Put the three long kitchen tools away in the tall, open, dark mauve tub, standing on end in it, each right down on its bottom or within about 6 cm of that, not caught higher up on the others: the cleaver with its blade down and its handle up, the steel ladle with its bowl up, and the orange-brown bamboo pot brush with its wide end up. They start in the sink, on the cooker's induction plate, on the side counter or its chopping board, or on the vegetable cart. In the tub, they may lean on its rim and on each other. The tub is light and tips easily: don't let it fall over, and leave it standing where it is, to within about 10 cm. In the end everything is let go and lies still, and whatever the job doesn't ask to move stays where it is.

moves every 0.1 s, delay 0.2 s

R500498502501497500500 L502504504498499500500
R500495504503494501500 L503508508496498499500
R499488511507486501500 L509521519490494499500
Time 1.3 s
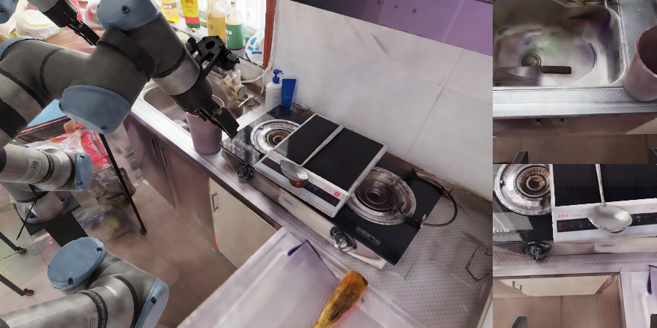C545 R486603380534589532570499428087 L387601477535588533571498430088

R499482517510479501500 L514533529486490499500
R499474524515468499500 L522550542480485500500
R499467529519459498500 L529564551476480501500
R500464531523452495500 L534575558475476503500
R500463531526448493500 L538583562474473504500
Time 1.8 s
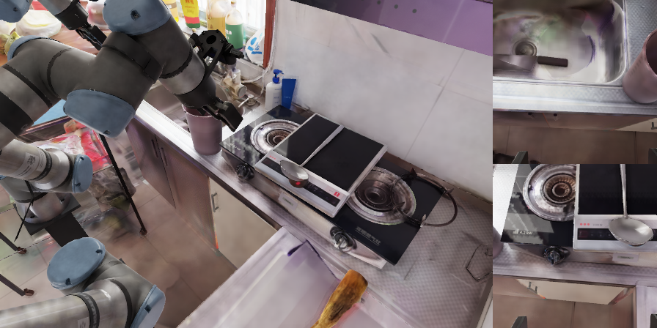C545 R486600384526586543581505441087 L390609483534591526576490436088

R501464529529448492500 L539587564477471506500
R501466527531448491500 L540590565479469507500
R501470523531454491500 L541591566482468508494
R501474519530460492500 L541592566485467509494
R502480514525470494500 L541592567488466509490
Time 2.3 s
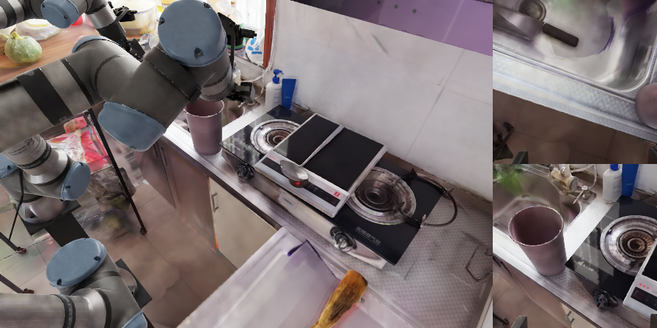C545 R485590393499570571599509492087 L400633502525596510591480463088

R502485510520478495500 L540593567490466509490
R502490506514486497500 L540593566493465509490
R501494504508492498500 L539594566495465509493
R501496502504496499500 L538595564498464508491
R500498501 L538596563501464508493
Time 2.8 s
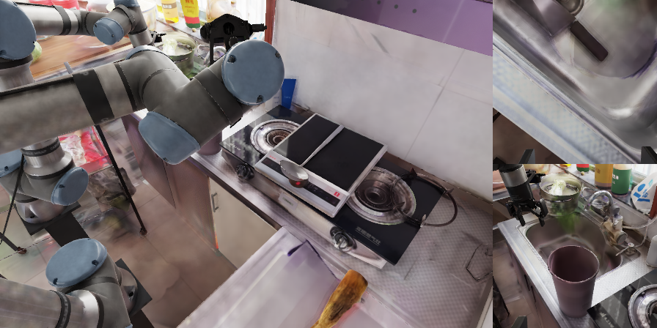C545 R485584398478551583597501525087 L413663524513599504599487503078

L537599559503464509491
L537601555505464509492
L536605546508465510490
L536608539510466511492
L531607527511470512492
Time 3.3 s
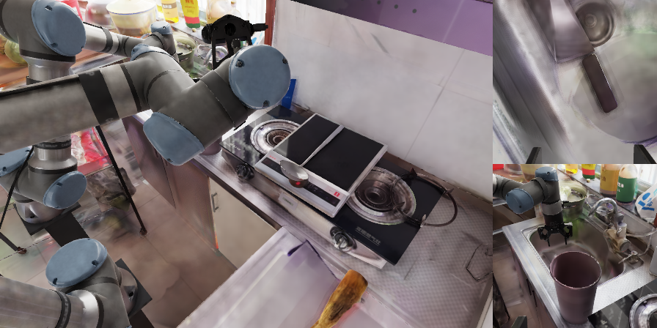C545 R485584398477550583596500527087 L424692542501600508592496540068

L526605518512474512494
L518588510510481510500
L511573505508487508500
L506551503506492505500
L503535501504495503500
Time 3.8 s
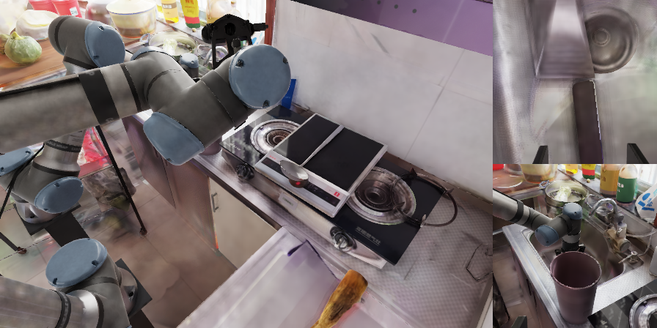C545 R485584398477550583596500527087 L432722549486598517578500563060

L501521501502497502500
L501512501
L501506500
L501503500
hold
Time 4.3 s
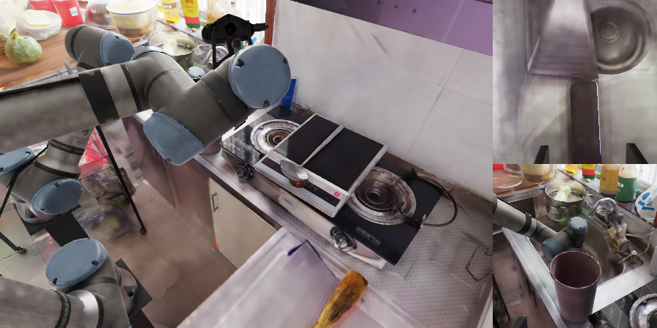C545 R485584398477550583596500527087 L433730549483597519575501566060

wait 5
L499504501
L498507502
L498517503
L497525504500498499500
L496533505
L495538506501497499500
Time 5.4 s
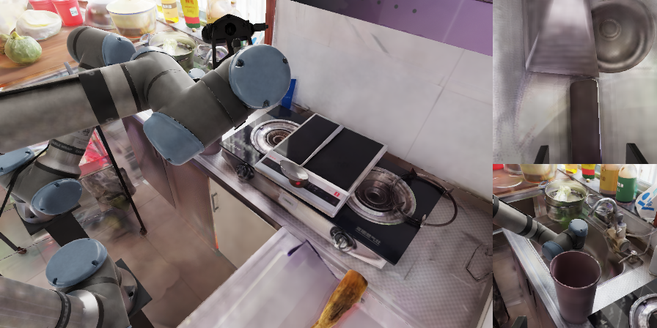C545 R485584398477550583596500527087 L433733549482597519575501566060

L495536506
L495532506
L495524505500499500484
L496517504500499500485
L497510503500499500484
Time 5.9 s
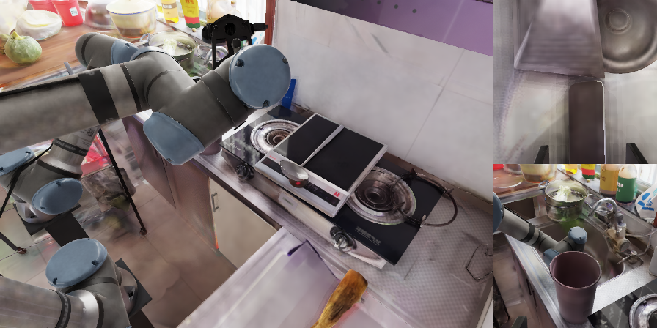C545 R485584398477550583596500527087 L432743551482597519574500568060

L498506503
L498503502500500500493
L499501502
hold
hold
